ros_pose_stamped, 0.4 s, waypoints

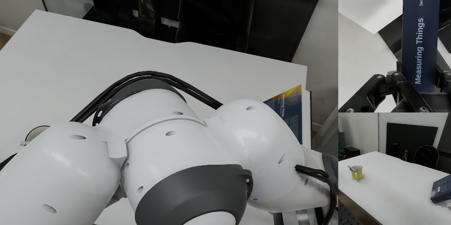R 551 -455 177, 96 17 -23, -1 81 58, 46. Camera 53 -264 931, 54 18 -82, 31 -95 0
pose: {position: {x: 0.5508, y: -0.4549, z: 0.1769}, orientation: {x: 0.181, y: 0.762, z: 0.247, w: 0.571}}
gripper: {position: 0.0455}

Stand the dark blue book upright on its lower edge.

pose: {position: {x: 0.5495, y: -0.3811, z: 0.1982}, orientation: {x: 0.052, y: 0.840, z: 0.120, w: 0.526}}
gripper: {position: 0.0092}
